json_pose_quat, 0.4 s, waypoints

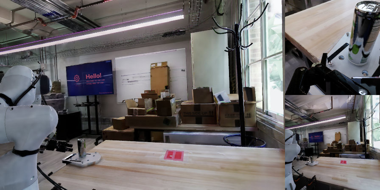R 549 304 94, 64 -66 -39, -72 -70 0, 87. Camera -313 -539 501, 95 31 -5, 30 -95 -7
{"arm": {"position": [0.549, 0.304, 0.094], "rotation": [0.215, 0.767, -0.326, 0.510], "gripper": 0.087}}

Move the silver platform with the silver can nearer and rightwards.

{"arm": {"position": [0.535, 0.334, 0.100], "rotation": [0.092, 0.903, -0.231, 0.352]}}
